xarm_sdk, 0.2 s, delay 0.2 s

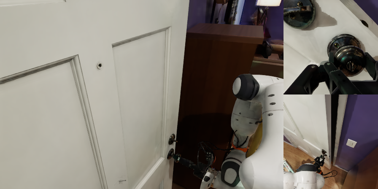R 431 -51 -186, 98 22 0, 14 -63 -76, 53. Camera 21 501 623, 68 -53 -51, -63 -77 -3
arm.set_servo_cartesian([431.4, -50.7, -185.6, -90.3, -40.4, -77.2])
arm.set_gripper_position(515)

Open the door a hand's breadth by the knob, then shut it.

arm.set_servo_cartesian([511.5, -31.7, -183.4, -90.4, -39.9, -71.8])
arm.set_gripper_position(125)
